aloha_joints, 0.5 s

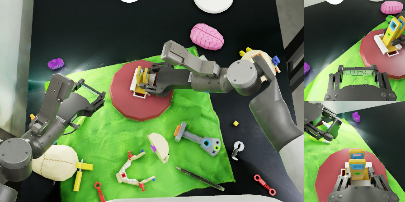R joints 21 22 -37 -75 8 11 48, 435 27 50, 23 85 -48, 97 -26 -1, 35. L joints 22 32 10 -109 -18 16 -16, 403 163 63, 74 -48 -48, -55 -84 -1, 58. Camera 105 19 891, 30 -1 -95, -3 -100 0
[0.382, 0.564, 0.179, -1.894, -0.314, 0.283, -0.280, 0.79, 0.360, 0.381, -0.650, -1.314, 0.138, 0.189, 0.836, 0.49]

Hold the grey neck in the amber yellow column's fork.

[0.388, 0.469, 0.250, -1.961, -0.256, 0.366, -0.143, 0.22, 0.328, 0.433, -0.624, -1.393, 0.162, 0.205, 0.857, 0.49]
